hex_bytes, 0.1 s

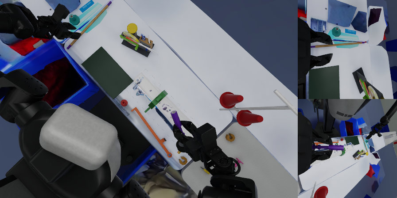R 116 714 -53, -36 81 46, 88 14 45, 23. L -408 995 454, 30 89 34, 65 7 -75, 38. Camera 1104, 0 100 7, 100 0 0

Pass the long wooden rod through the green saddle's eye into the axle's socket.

71687E81E7E870F74DFFF7EA79B8767E979677C9CC
